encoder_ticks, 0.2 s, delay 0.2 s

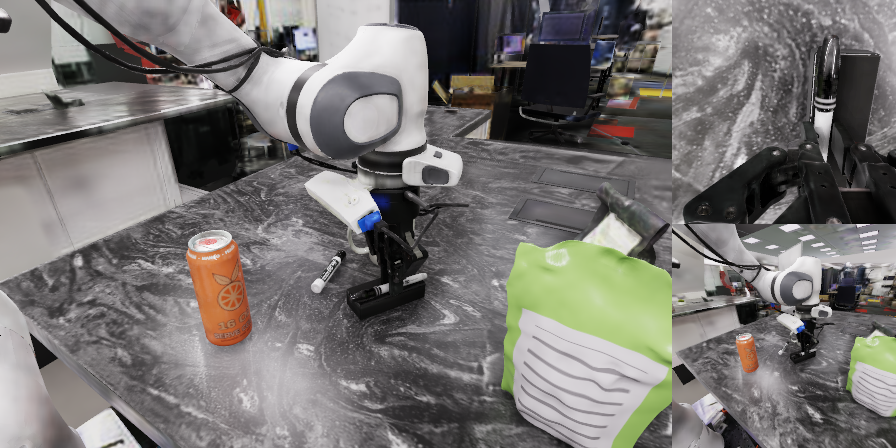R joints -7 -11 -6 -139 -1 130 9, 459 -103 47, 1 -1 -100, 39 92 -1, 17. Camera 42 -375 402, 66 60 -46, 66 -75 -4
1970,1925,1983,464,2042,3527,2150,17

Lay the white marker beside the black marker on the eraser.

1979,1885,1990,503,2044,3444,2120,46
